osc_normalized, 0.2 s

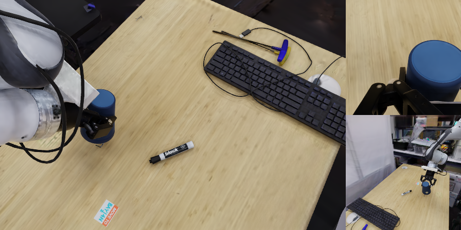R 485 46 123, -3 61 -79, 100 -5 -7, 70. Camera 819 -70 696, -31 33 -89, 75 66 -1

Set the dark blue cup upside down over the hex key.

[-0.013, -0.058, -0.032, 0.100, -0.015, -0.030, 0.33]
